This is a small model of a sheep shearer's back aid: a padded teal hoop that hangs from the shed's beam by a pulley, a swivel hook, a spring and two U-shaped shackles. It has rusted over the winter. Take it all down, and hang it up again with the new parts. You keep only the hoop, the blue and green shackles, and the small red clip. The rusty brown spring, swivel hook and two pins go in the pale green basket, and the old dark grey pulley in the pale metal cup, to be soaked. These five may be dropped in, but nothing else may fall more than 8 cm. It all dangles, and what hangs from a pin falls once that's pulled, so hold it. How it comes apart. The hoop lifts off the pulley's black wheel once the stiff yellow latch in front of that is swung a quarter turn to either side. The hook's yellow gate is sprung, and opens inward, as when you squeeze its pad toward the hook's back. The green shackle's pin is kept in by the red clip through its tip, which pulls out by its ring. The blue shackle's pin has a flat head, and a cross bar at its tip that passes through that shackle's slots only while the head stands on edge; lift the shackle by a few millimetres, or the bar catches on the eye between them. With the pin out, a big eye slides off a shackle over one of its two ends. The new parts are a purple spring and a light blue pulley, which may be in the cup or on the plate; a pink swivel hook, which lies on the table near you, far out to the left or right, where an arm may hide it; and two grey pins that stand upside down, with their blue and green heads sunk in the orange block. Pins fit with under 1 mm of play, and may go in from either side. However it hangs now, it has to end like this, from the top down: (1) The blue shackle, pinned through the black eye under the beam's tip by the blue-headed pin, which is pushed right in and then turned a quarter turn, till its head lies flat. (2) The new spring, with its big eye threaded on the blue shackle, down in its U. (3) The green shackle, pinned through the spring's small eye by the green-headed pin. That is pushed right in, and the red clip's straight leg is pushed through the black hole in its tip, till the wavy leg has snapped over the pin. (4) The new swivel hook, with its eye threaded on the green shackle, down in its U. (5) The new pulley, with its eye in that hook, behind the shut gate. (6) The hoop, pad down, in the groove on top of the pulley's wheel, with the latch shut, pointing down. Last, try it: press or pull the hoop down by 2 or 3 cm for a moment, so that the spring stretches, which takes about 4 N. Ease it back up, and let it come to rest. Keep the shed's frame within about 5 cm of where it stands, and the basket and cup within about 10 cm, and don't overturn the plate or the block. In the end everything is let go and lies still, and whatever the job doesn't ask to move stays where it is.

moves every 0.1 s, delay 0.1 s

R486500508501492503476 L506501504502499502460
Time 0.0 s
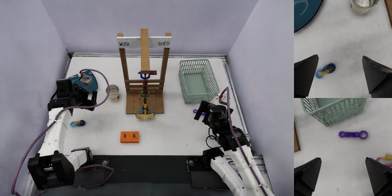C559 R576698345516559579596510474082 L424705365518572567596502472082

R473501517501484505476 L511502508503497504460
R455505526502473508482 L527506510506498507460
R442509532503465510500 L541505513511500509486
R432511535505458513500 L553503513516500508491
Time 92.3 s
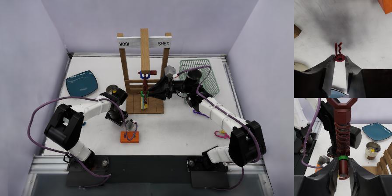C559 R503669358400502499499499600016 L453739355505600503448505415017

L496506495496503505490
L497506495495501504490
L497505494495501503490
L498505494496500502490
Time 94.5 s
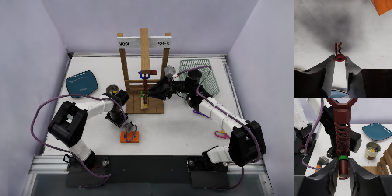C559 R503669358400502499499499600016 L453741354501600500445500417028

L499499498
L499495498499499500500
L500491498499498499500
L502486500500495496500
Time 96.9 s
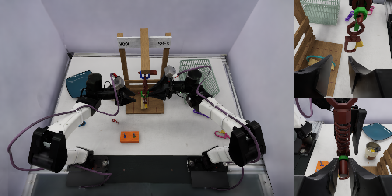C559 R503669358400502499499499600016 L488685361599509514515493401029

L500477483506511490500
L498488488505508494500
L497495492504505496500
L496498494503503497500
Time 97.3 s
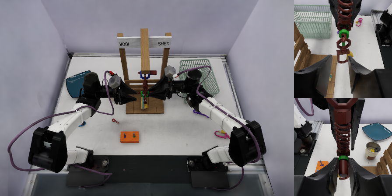C559 R503669358400502499499499600016 L490679358600501506506495400029

L495501496503502498500
L495503497
L495503498
L496503498
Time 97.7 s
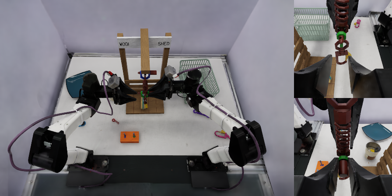C559 R503669358400502499499499600016 L489679357600500505505496400029

L498501499
hold
hold
hold
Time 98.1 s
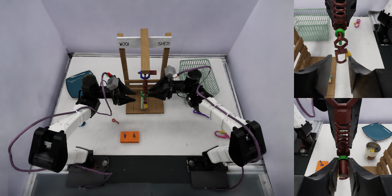C559 R503669358400502499499499600016 L489679357600499504504498400029

hold
hold
R500499500500500500514 L501501500
R500500500500500500512 L501500501
R501500500500500500511 L501500501499499499500
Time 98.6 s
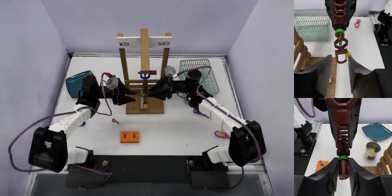C559 R503670357400503499499501600027 L488679357600499504504498400029

R500496500 L502500501
R501493501503500502500 L502500501500498498500
R503492501503500502500 L503499502500497498500
R504492501503500502500 L506499503501497498500
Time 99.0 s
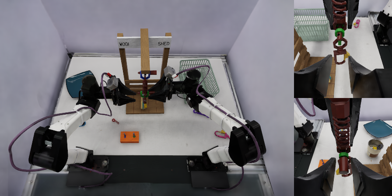C559 R504671357400504499499503600028 L488680357600498504504497400029

R506492501503500502500 L508499504501497498500
R507492500503500502500 L513499503
R507492500503500502500 L518500502
R506491499503499502500 L520499501
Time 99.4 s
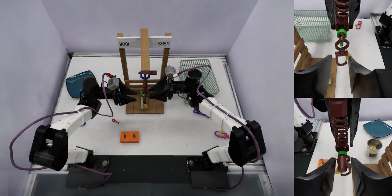C559 R505671358400503500500503600028 L491680357600497506506497400029

R505490498503499502500 L519498502
R504490498504499502500 L515496503
R503490498504500502500 L512494504
R502490498504500502500 L508492504
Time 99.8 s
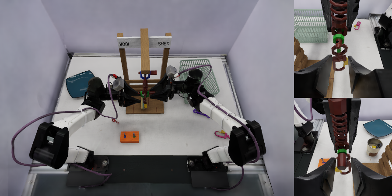C559 R506671358400503499499503600028 L495681357600498506506495400029

R502490498504500502500 L506492504
R502490498504500502500 L505491503
R502492499503500501500 L505491503
R501495499 L505491502
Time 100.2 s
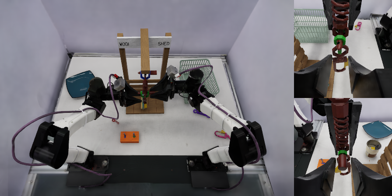C559 R506669358400502499499500600028 L496682357600498507507495400029

L505491502
L504491502
L502493503
L501496502
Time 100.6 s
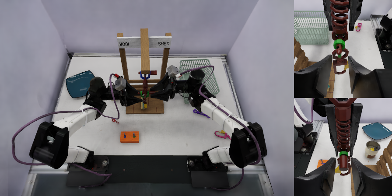C559 R506668357400502499499499600028 L497680357600497507507497400029

hold
hold
hold
hold
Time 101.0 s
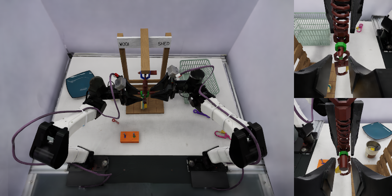C559 R506668357400502499499500600028 L497679358600497507507498400029

hold
hold
R500498501
R500498501
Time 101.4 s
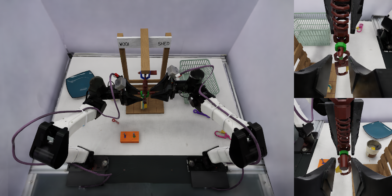C559 R506669357400502499499501600028 L497679358600497507507498400029

R500498501501500501472 L500501500499501500470
R500499501501500501472 L500501500499501500470
R500499501501500501482 L500501499499501500481
R499499500501500501486 L499500499499501500495
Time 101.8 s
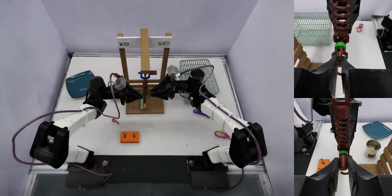C559 R506669358400502499499501600014 L497679358600497507507498400006

R499499500501499501486 L499500499499500500495
R499499500501500500486 L499500500499500500495
hold
hold
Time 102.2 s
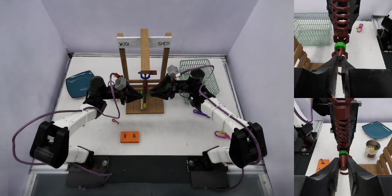C559 R506668358400502500500500600014 L497679358600497507507498400006

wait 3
R499499499500499500490
R502499499
R505498499
R510498499
R516498498
R522498498 L500499499
R526498498
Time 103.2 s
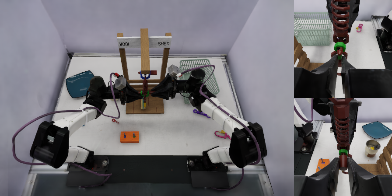C559 R508668358400502498498500600014 L497679358600497507507497400006

R527498498
R527498497
R525500497 L499501498
R524501496 L499502498
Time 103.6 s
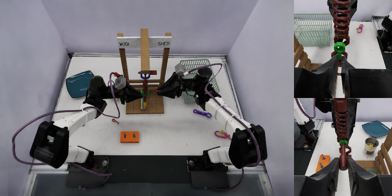C559 R515667359400502498498500600014 L497678358600496507507498400006

R521501496 L499502498
R519501497 L500502498
R514502497 L500502498
R510504496
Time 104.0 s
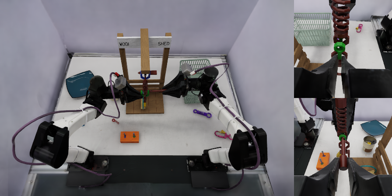C559 R521666359400501499499498600014 L497679358600497506506496400005

R506506496
R505507496497501500490
R505507496497501500490 L500498501
R505508497497501500490 L500498501
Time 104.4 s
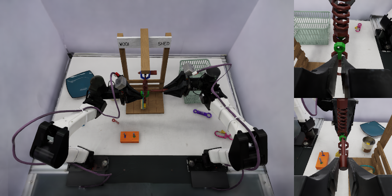C559 R521665359400501498498495600014 L497679358600498506506495400005

R504509497495501499490 L500498500
R503508497495501499490 L500498500
R502506497495500499490
R501505498496500499490 L500498501
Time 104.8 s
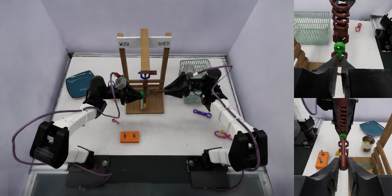C559 R522666358400501499499497600014 L497679357600497506506496400005

R501504499497500499490 L500498501
R500503500
hold
hold
